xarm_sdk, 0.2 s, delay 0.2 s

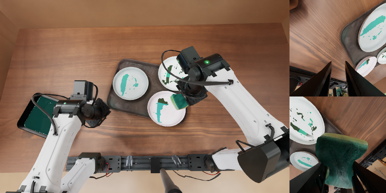R 262 -134 164, -1 0 -100, -88 -48 1, 47. L 209 206 107, 14 -22 -97, 71 -66 25, 32. Camera 61 32 794, 31 1 -95, -2 -100 -1
right.set_servo_cartesian([261.7, -134.1, 163.9, 179.6, 0.1, -61.6])
right.set_gripper_position(424)
left.set_servo_cartesian([208.7, 206.4, 106.7, 165.3, 3.9, 46.0])
left.set_gripper_position(285)

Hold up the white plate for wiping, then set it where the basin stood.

right.set_gripper_position(329)
left.set_servo_cartesian([198.4, 139.2, 111.4, 165.7, 4.3, 45.2])
left.set_gripper_position(291)
